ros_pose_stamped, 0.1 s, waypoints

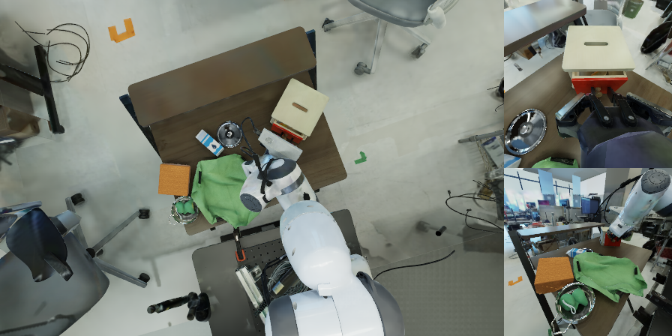R 642 -101 67, 53 -49 -69, -67 -74 1, 36. Camera 501 54 1126, 6 -2 -100, -22 -98 0
pose: {position: {x: 0.6424, y: -0.1013, z: 0.0671}, orientation: {x: 0.859, y: -0.330, z: 0.364, w: 0.145}}
gripper: {position: 0.0359}

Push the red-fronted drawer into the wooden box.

pose: {position: {x: 0.6635, y: -0.1083, z: 0.0578}, orientation: {x: 0.864, y: -0.325, z: 0.359, w: 0.135}}
gripper: {position: 0.0364}
